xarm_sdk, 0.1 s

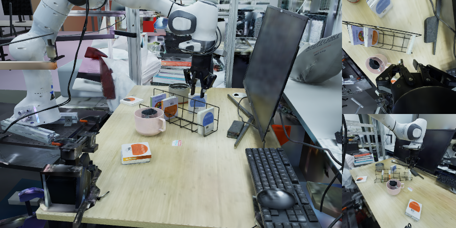R 700 -15 184, -7 1 -100, 91 -41 -7, 40. Camera 807 -1153 569, -17 91 -38, 98 18 0
arm.set_servo_cartesian([700.1, -15.3, 184.2, -176.0, 1.1, 65.9])
arm.set_gripper_position(386)

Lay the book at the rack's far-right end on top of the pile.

arm.set_servo_cartesian([739.9, 22.4, 139.1, -179.8, 0.1, 55.5])
arm.set_gripper_position(384)
